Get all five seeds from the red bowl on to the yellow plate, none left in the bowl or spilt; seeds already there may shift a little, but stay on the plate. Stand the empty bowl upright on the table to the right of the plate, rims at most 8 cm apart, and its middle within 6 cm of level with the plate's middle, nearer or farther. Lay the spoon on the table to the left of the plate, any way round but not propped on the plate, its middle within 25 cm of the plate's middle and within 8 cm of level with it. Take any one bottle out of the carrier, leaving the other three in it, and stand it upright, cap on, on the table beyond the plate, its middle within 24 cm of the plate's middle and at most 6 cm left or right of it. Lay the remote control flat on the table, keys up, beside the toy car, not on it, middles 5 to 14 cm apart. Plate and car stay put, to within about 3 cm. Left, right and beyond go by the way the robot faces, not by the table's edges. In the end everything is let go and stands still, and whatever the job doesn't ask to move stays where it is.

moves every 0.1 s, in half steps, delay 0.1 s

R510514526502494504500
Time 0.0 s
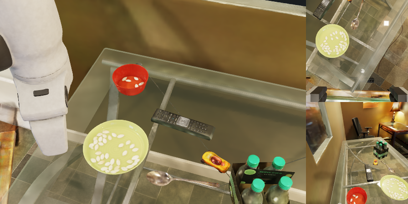C548 R456622345499600499521500402078e343536323

R519530551502488508500
R537548584504482514492
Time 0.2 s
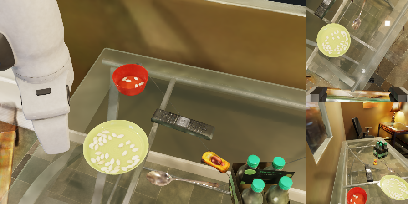C548 R456624348498600500524500403078e346535324

R544556596505480515492
R547556602503478516500
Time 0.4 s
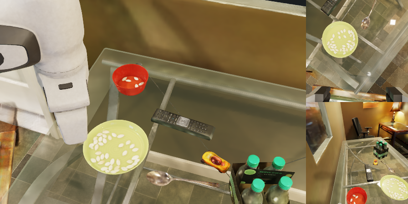C548 R460629357492600501531503405068e358532326

R544556601503478516500
R545554603503478516491
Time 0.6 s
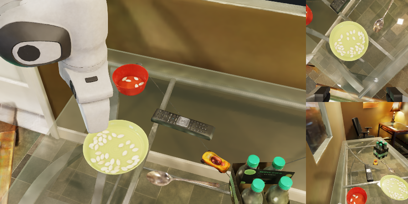C548 R464636368486599501538506408069e372529330

R544556601503478516491
R545556603501478517500
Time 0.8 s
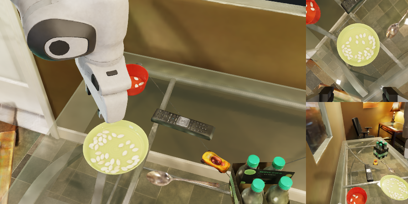C548 R468642378480598500546509412059e385530335

R544554601499478518500
R546554600497480517492
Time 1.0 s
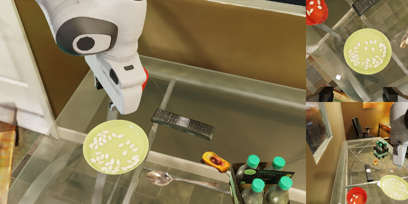C548 R472648389474597499552513416061e397533341

R544556601497480517492
R544556601497478517496
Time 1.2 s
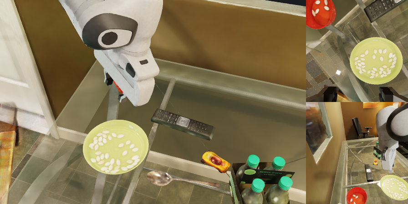C548 R476654400469595496558515420050e408539348

R546554600496478515500
R548554599494480516492
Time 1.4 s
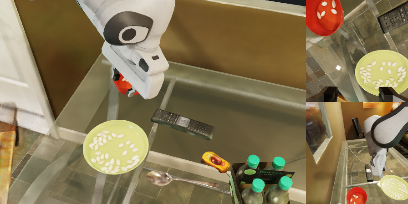C548 R481660410464593492563518425047e419546354

R546554600494480516500
R546558600492480517494
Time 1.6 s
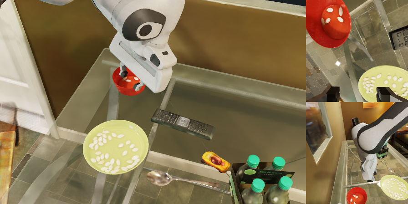C548 R485666421459591488568521429043e427556361

R544560596491480515500
R534558568493486510500
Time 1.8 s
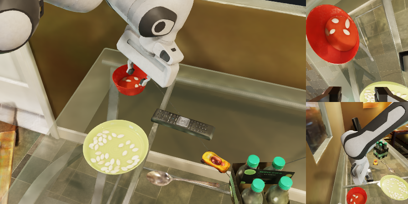C548 R489673431455588482572523434039e434569369

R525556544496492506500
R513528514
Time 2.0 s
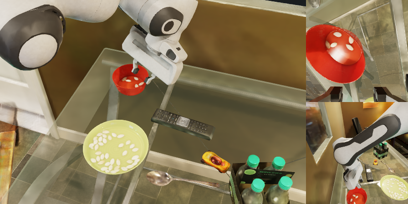C548 R491679438453586479574524437038e437582374

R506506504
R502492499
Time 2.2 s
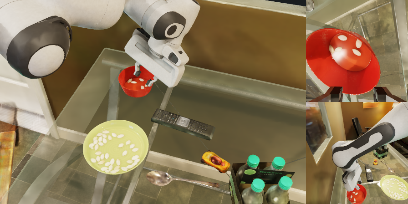C548 R493682439453585478574525437038e439587376

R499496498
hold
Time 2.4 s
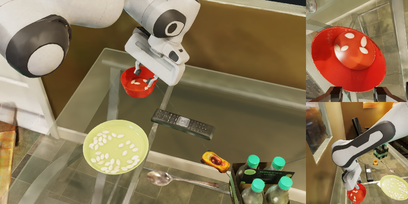C548 R493681439453585478574525437038e438586376

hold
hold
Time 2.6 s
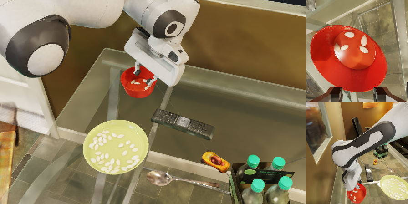C548 R492681439453585478574525437038e438586376

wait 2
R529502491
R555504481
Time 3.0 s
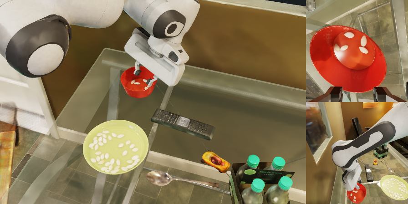C548 R493681438453585478574524438038e439587376

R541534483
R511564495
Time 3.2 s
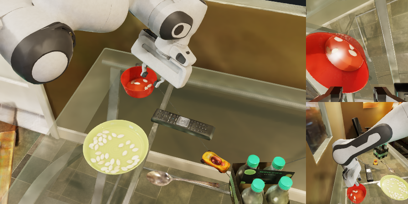C548 R500684435453585478574525437038e441593376

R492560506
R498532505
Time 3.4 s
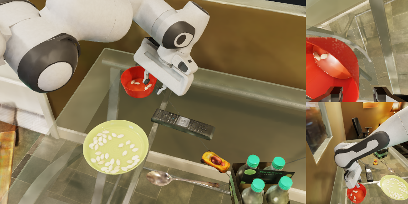C548 R499690436453585478574525438038e441597376

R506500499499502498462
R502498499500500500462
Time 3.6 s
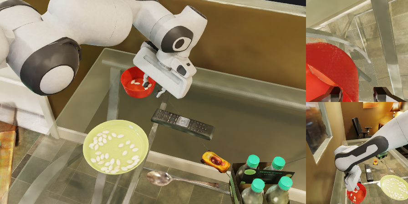C548 R500692436453586478574524437022e441599377

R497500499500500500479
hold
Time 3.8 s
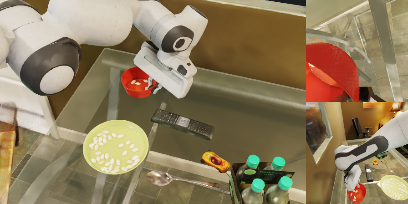C548 R499692436454586478574524438003e441599377

hold
hold
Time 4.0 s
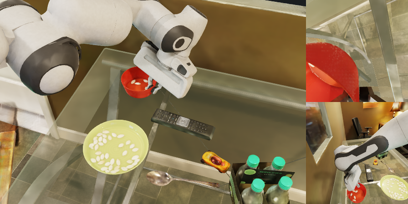C548 R499692436454586478574524438003e441598377

R500480500
R500458500
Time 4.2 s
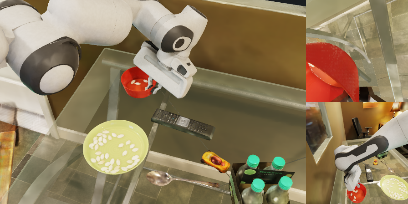C548 R499692436454586477574524438003e441598377

R500444500
R497446499
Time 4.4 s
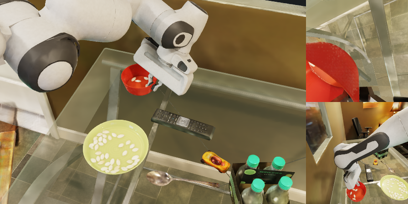C548 R500687436454586477575523438003e441595376

R496476500
R496496500
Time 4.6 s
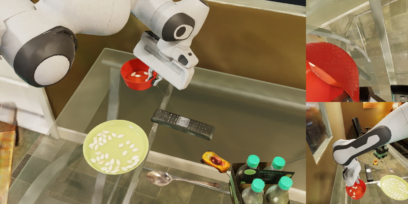C548 R500683436454586477575523438003e440592376

hold
hold
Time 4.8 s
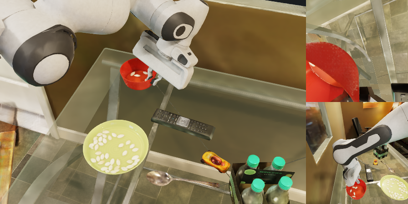C548 R499683436454586477574524438003e440592376

R501498502
R501498502
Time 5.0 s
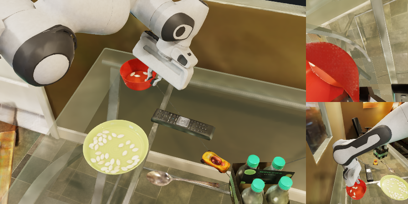C548 R499683436454586477574524438003e440591375

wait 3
R495482485512484492497
R489466467524470485497
R478456446534462478497
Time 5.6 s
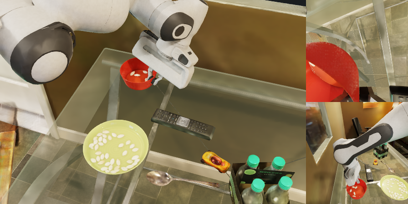C548 R500681435458588479580525445003e439585373

R472462438536458479497
R471482436540456482497
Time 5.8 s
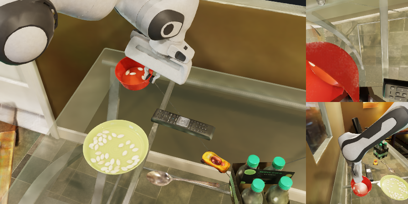C548 R497675430468594486589525461003e435570367

R469488437539456484497
R465494434541458490497
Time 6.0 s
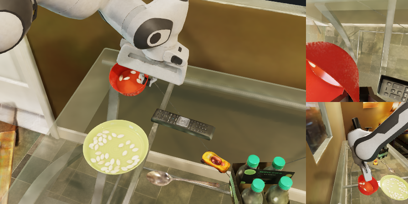C548 R495673424475597495595523480003e432560359

R464498431543458493497
R464510426545458497497
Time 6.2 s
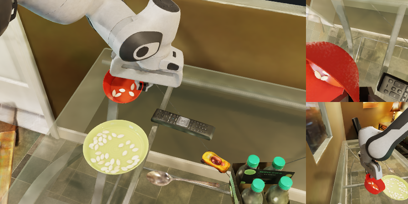C548 R491673417478597506598522500003e429553352

R464516426543458498497
R471520441549468502497
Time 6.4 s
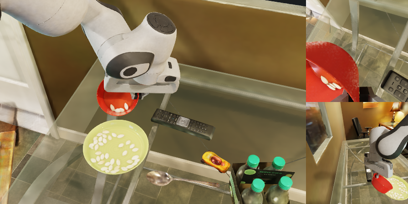C548 R488674410477596518596519519003e428550344

R481518454553478506497
R494514468559490508497
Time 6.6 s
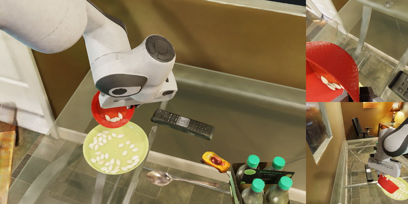C548 R485676404474591532593516532003e429550336

R500514476558498511497
R499510483557500509497
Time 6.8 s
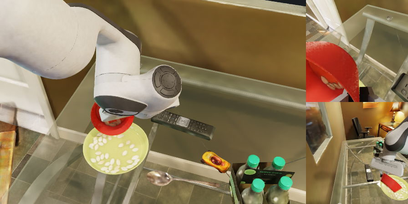C548 R485678400469578554592511538003e434555323

R501508484553500509497
R504500485550500508497
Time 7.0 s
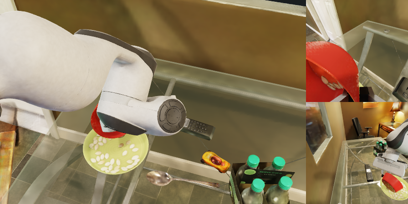C548 R485678399467568565592507539003e437559315

R503496483550500508497
R501494482547500507497
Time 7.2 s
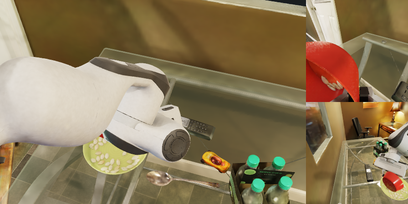C548 R486678396464550579592501540003e439567304

R501498482547500507497
R501502484543500507497
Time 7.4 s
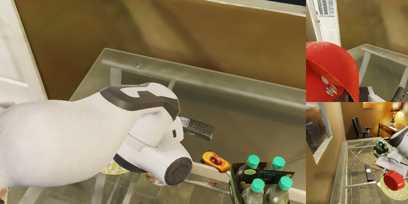C548 R486677395464539585592498540003e440573298

R502504486541500508497
R500504491521498503497
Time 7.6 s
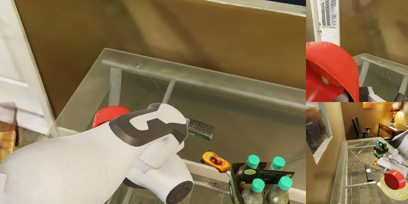C548 R486677393463520591592493539003e441582291

hold
R498498505
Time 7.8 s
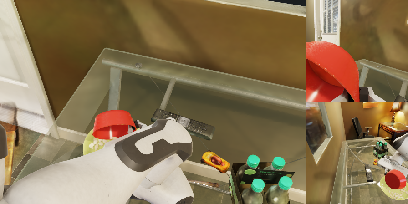C548 R487678392463517591592492539003e441585289

R495500504
R496506500
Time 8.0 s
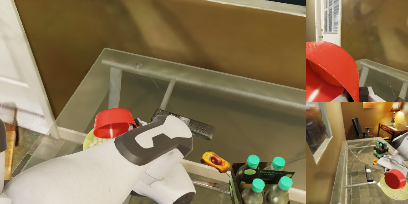C548 R487677393462518591591492540003e442584290

R497504497
hold
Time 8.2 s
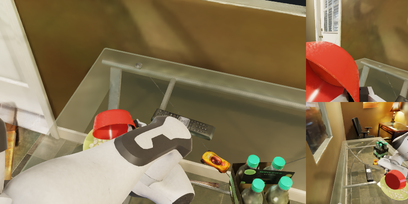C548 R486678392462518591592493539003e442584290

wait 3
R498496510479500497497
R495494518457500493497
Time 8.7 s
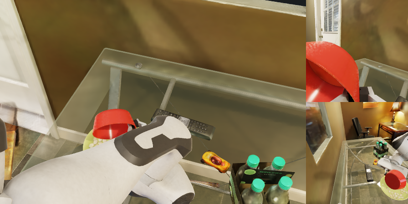C548 R486678392463520591592493539003e441582291

R491488528437498487497
R492492530431498488497
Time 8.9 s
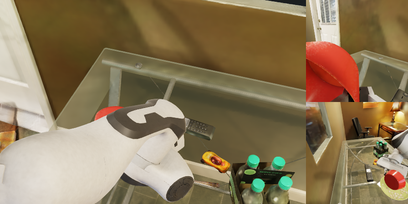C548 R486677394464537585592497540003e440574297

R498494505435496488497
R501490482440490490497
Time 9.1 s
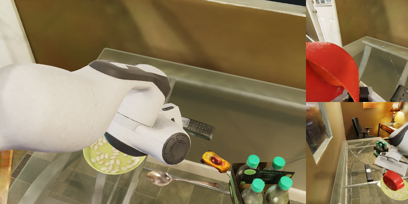C548 R485676397465559573591503541003e437562308

R508482446440482488497
R508476426438476485497
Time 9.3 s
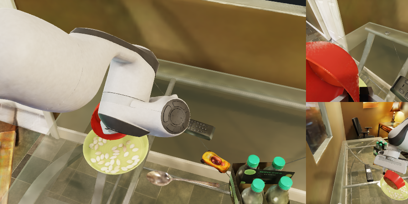C548 R486674394466575556590508544003e433554318

R508482417436474481497
R504492414438476480497
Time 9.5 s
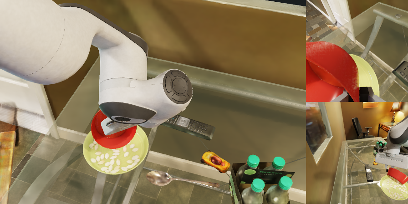C548 R487671384468590529585514551003e426546327

R505510410439476477497
R507514404441474472497
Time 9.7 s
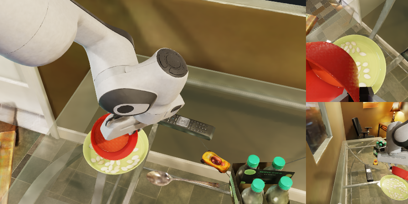C548 R487671377472595511582518554003e422544330

R509524399443476467497
R509532399444476464497
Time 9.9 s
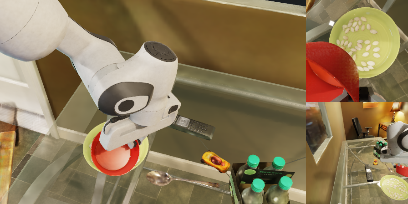C548 R488673367482598488579522557003e420542333

R510550398448476464497
R516558400451476465497
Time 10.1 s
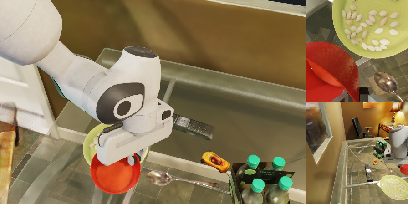C548 R489676356496594467577524560003e419542335

R512568435469486477497
R510570469485494487497
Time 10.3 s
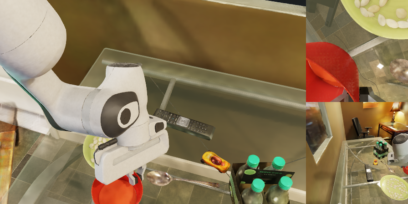C548 R489683346509588453575525561003e423545337

R510546493496496495497
R509526496
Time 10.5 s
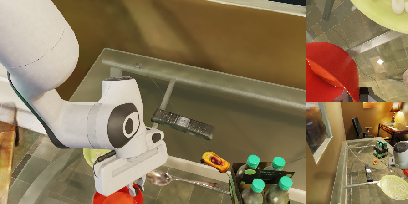C548 R490690344512586450574525562003e427548338

R504506500
hold
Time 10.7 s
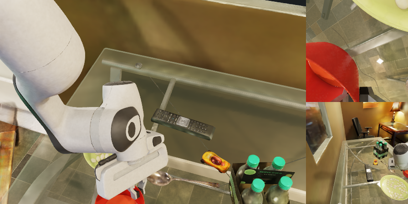C548 R490692344513586450574525562003e429550338

hold
hold
